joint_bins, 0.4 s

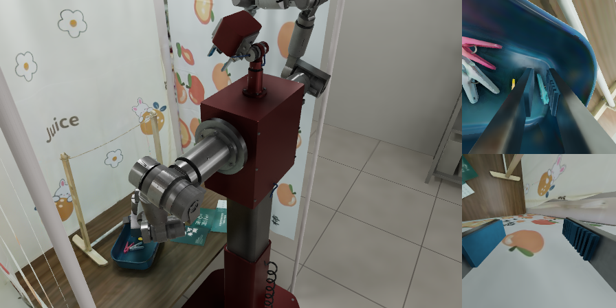R joints -74 -103 -104 119 -156 -48 66, 385 -357 633, 57 2 -82, 82 -3 57, 74. L joints -102 -103 132 -57 12 55 -92, 460 139 43, 36 -13 -92, 63 -70 34, 15. Camera -437 756 1142, 46 -68 -58, -83 -56 0

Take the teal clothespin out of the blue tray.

128 128 128 128 128 128 128 255 123 135 142 131 119 125 118 49
